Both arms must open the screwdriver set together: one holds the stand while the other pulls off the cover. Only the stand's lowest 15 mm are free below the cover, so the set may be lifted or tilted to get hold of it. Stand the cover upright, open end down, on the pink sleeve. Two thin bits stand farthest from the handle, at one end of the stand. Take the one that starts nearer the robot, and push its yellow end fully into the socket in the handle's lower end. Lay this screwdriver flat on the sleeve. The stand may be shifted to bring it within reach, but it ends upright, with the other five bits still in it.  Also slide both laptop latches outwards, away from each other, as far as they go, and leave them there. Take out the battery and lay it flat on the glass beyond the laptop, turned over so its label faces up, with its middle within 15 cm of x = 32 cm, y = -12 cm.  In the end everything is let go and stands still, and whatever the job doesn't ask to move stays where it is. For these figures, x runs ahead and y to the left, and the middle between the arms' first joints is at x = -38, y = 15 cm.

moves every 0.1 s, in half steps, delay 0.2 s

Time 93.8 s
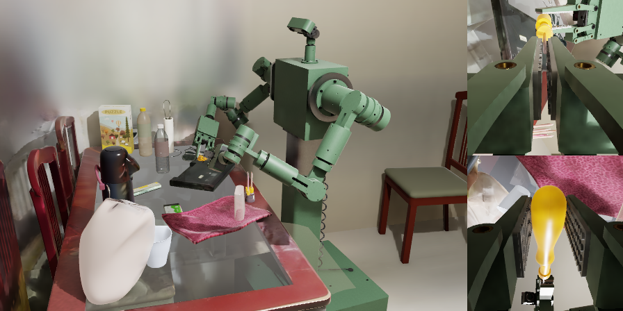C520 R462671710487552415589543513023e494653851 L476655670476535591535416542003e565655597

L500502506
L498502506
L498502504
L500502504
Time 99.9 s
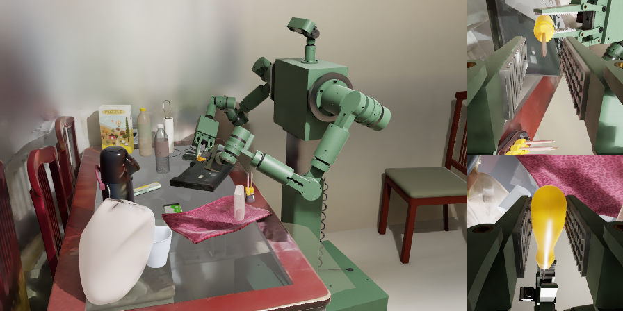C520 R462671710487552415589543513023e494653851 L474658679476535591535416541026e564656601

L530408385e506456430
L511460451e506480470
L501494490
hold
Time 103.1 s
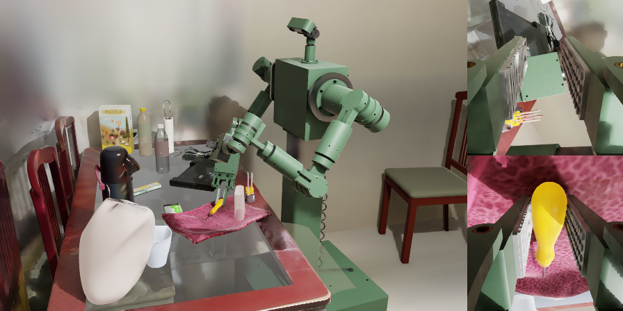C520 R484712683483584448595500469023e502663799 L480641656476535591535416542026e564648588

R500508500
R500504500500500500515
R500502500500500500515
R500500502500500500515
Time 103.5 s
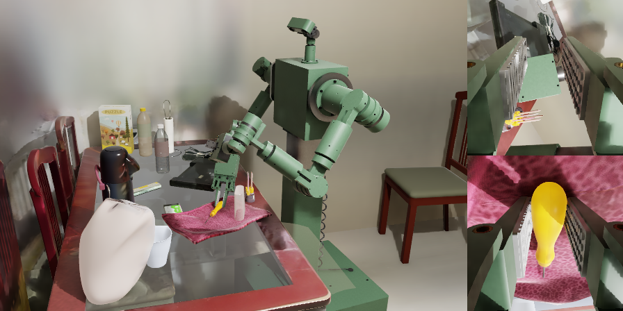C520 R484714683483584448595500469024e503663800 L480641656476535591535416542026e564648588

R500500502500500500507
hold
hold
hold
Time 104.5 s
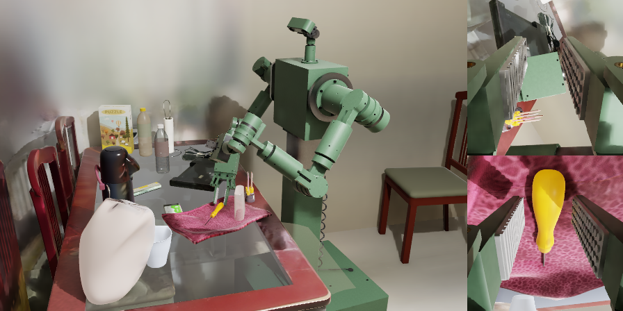C520 R484710684483584448595500470036e502662799 L480641656476535591535416542026e564648588

R500470498
R500472498
R500472500
R500470500
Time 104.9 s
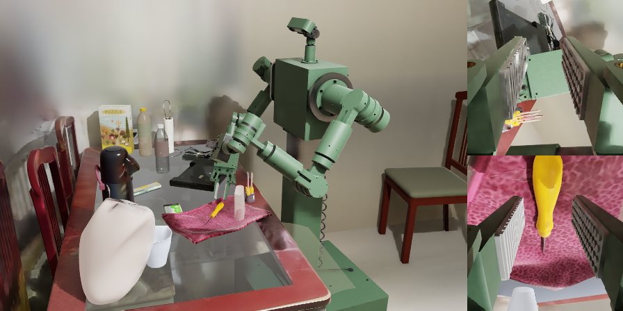C520 R484705684483584449595500470036e500661797 L480641656476535591535416542026e564648588

R500474498
R500488498
hold
hold
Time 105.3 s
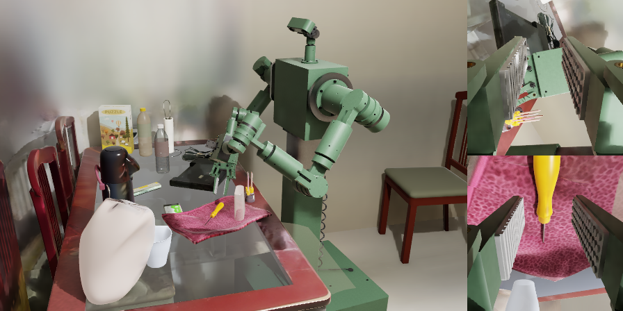C520 R484699684483584448595500470036e499659796 L480641656476535591535416542026e564648588

hold
hold
hold
hold
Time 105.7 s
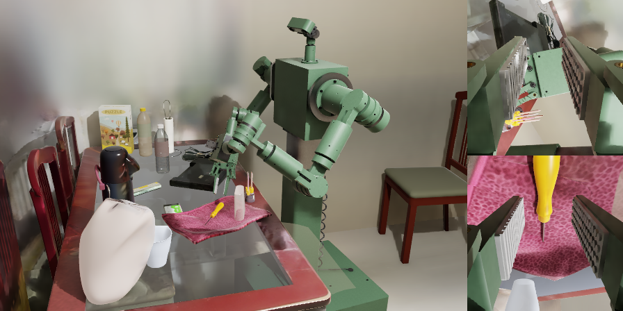C520 R484699683483584448595500470036e499659796 L480641656476535591535416542026e564648588

hold
hold
hold
hold
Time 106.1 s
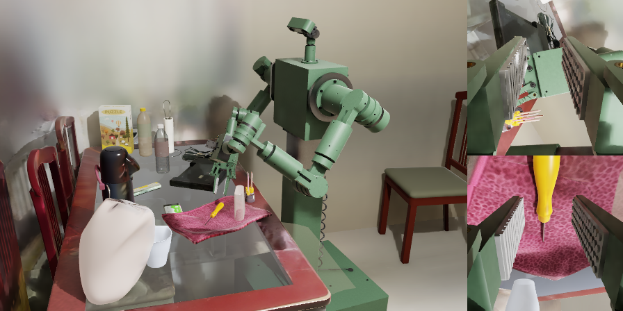C520 R484699683483584448595500469036e499659796 L480641656476535591535416542026e564648588

hold
hold
hold
hold
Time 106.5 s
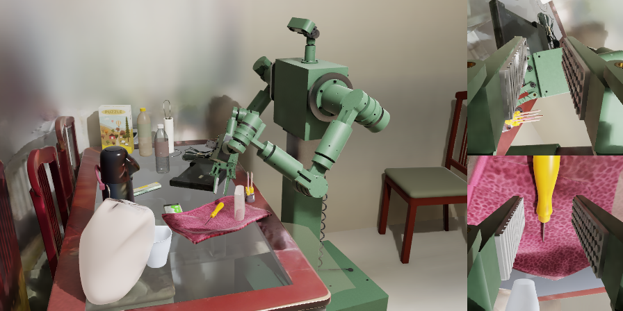C520 R484699683483584448595500469036e499659796 L480641656476535591535416542026e564648588

done
